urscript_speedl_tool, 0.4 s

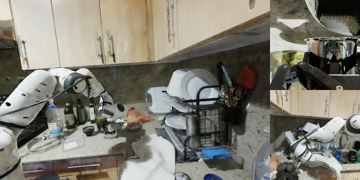R -317 450 1104, -58 62 54, -68 1 -74, 86. Camera 499, -1 13 99, 100 7 0

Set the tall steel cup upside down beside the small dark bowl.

speedl(in_tool([0.001, 0.000, 0.001, 0.00, 0.01, 0.00]), a=5)
rq_move(0)
